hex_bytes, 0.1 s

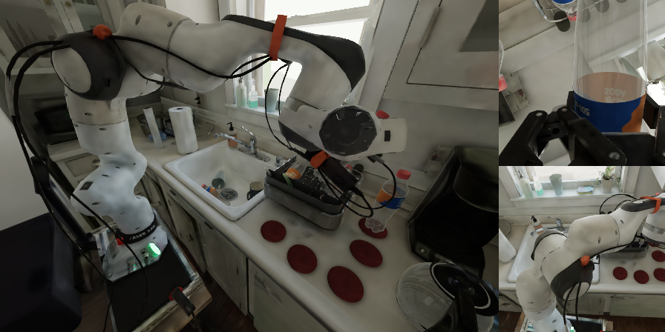R 322 223 484, 56 38 74, -61 -42 68, 65. Camera 563, 0 54 84, 100 0 0

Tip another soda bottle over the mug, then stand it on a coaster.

80F7047AE84276B78BB13
